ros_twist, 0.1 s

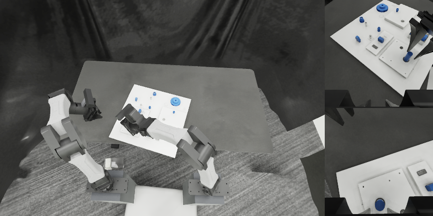R 285 149 48, 39 56 -73, 81 -58 -1, 29. L 332 322 107, 29 -70 -65, -92 -39 1, 26. Camera -92 -14 961, 49 0 -87, 2 -100 1

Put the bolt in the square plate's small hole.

right_twist: {linear: {x: 0.033, y: -0.088, z: 0.104}, angular: {x: 0.00, y: -0.03, z: -0.10}}
right_gripper: {position: 0.030}
left_twist: {linear: {x: 0.000, y: 0.000, z: 0.000}, angular: {x: 0.00, y: 0.00, z: 0.00}}
left_gripper: {position: 0.025}
